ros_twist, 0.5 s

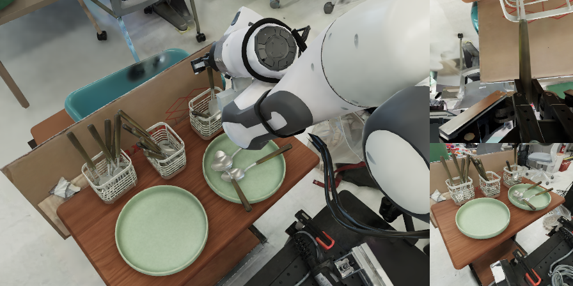R 746 -149 202, 70 -17 -70, 22 97 -1, 15. Camera 236 252 822, 42 -35 -84, -64 -77 0

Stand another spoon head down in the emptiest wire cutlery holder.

twist: {linear: {x: -0.019, y: 0.005, z: 0.029}, angular: {x: 0.00, y: 0.01, z: 0.01}}
gripper: {position: 0.030}
